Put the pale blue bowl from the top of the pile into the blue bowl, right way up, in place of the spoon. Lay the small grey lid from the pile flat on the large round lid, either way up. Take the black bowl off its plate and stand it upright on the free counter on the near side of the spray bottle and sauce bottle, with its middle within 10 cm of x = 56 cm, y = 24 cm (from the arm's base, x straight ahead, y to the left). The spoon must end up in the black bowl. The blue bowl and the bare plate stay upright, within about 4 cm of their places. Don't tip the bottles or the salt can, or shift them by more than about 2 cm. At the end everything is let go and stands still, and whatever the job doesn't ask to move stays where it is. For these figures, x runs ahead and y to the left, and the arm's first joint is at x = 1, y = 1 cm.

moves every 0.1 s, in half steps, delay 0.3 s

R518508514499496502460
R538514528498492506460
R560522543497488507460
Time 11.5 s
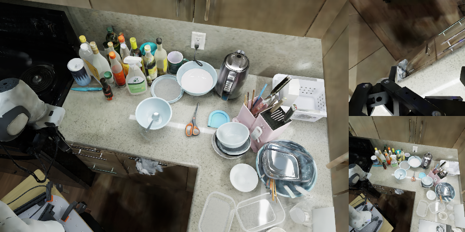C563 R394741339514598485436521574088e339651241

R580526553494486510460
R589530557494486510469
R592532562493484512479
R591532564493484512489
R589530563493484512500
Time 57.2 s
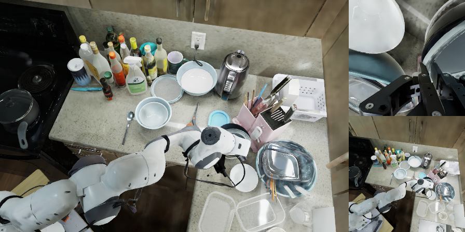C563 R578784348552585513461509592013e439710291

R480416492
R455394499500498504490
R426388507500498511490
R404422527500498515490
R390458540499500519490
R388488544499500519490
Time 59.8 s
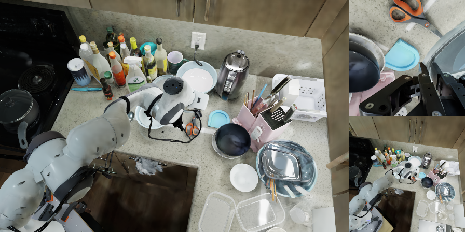C563 R526767394529593524456491589012e420681301

R411494545500506515490
R411494547500506517490
R411494547500506517490
R416494544500506515490
R440492528502506512490
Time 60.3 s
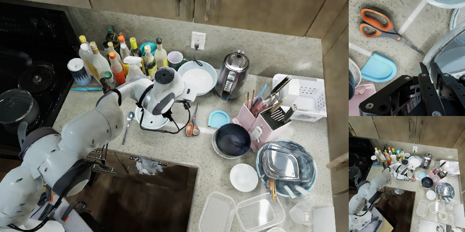C563 R512767406523594526456486589012e417680304

R448492523500506511490
R454494518500506511490
R456494519500506511490
R458494520500506511490
R464494514499506508490
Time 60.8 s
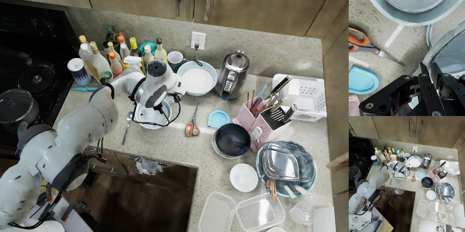C563 R501767414517595528456482588012e415680307

R470498510499506508490
R476504508499506508490
R476508506499506508490
R479510505498506506490
R481514503498506506490
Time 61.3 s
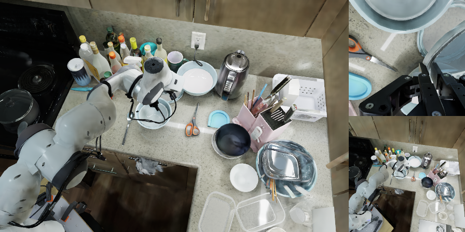C563 R496767418515595528457480588012e414680307

R484516502498506506490
R487514499498506506490
R489512500499506504490
R491508501499506504490
R491504501500506504490
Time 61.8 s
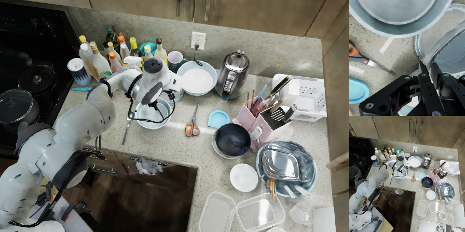C563 R495769418514595528457480588012e414681308

R491504501500506504490
R491502501500506504490
R493502502500506504490
R493502502499506504490
R494502500
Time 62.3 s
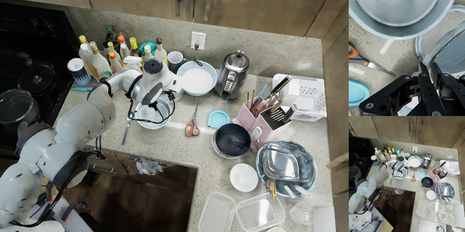C563 R495770418513595528457480588012e414681308

R496502499
hold
hold
R503498497
R503498499
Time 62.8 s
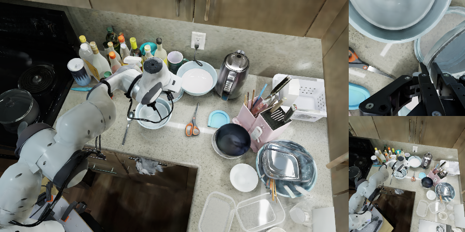C563 R493770419512595527460479589012e414681308

hold
hold
hold
hold
hold
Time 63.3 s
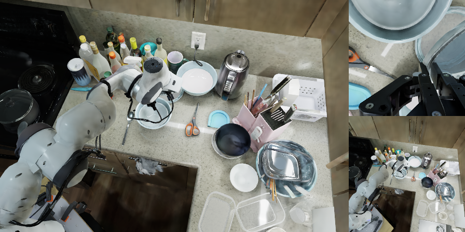C563 R494770418512596527460480589012e414681309

hold
R502506505503498499490
R503514510
R503526519505496498490
R505536526508494497490
R508544535508494497490
R509550538508494497490
R512552541506494496490
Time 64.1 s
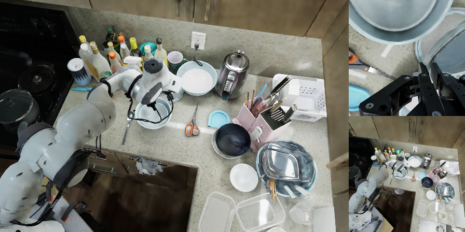C563 R493772419512596527460480589012e414682309

R514554542506496496490
R515554543506496496490
R518554542505496493490
R519554540506496491490
R521552539506496490490
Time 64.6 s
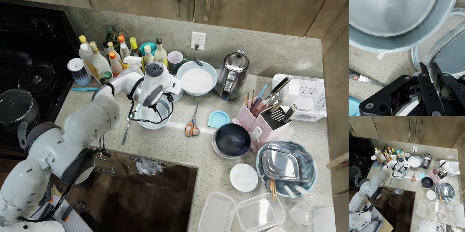C563 R493782424511595528459478589012e416690313

R525548534508496486490
R528544528510496480490
R532540523510496476490
R529538518511496472490
R522526511507496477490
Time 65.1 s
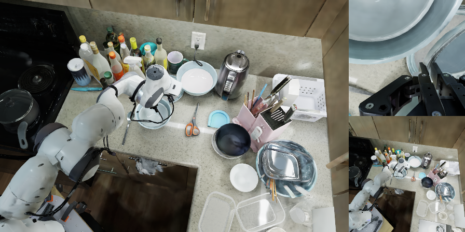C563 R494792430514594531458477588012e417698317

R517524507505498481490
R512520503505498483490
R513516501504500484490
R509518499505500487490
R507518498504500489490
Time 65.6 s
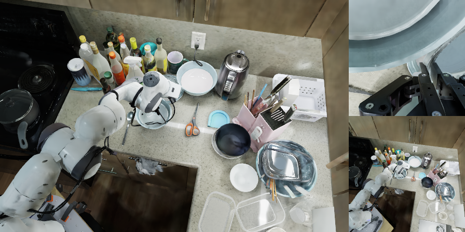C563 R498797433523590536454477586012e416703320

R507516498504498491490
R507516498504498491490
R505512498503498493490
R505510498503498493490
R503506497501500492490
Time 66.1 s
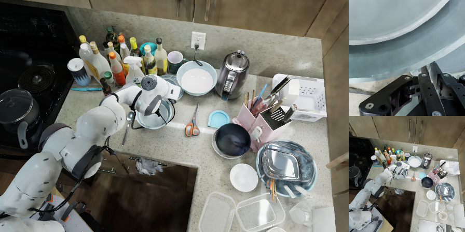C563 R499800434527589538454477586012e416705320

R503504497500500494490
R503502497500498494490
R503502499502498494490
R501502496
R500504496
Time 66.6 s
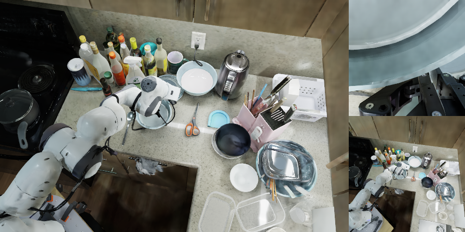C563 R499801434528588538454478586012e416705321

R500502494
R502500494
R501498496
R498496499
R496496500
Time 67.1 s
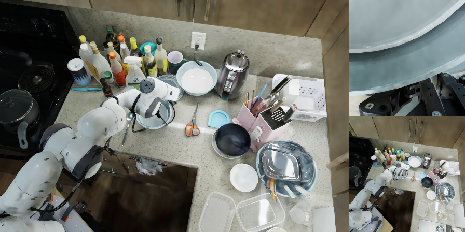C563 R500802434530587539452478585012e416705321

R495496502
R495496502
R496496500
hold
hold
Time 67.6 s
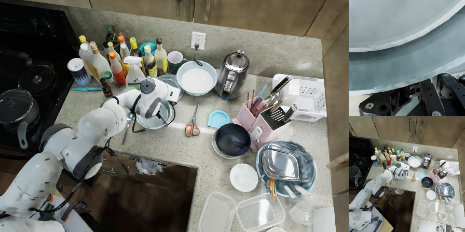C563 R500802434530587539453478585012e416705320

hold
hold
hold
hold
hold
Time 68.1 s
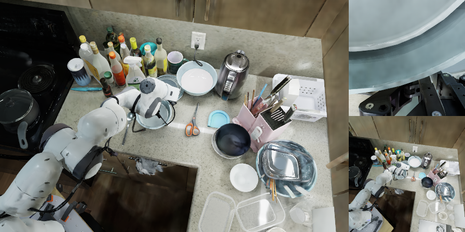C563 R500801434530587539453478585012e417705320

hold
hold
R500502500498500499514
R500500500498500499514
R500500500498500499514
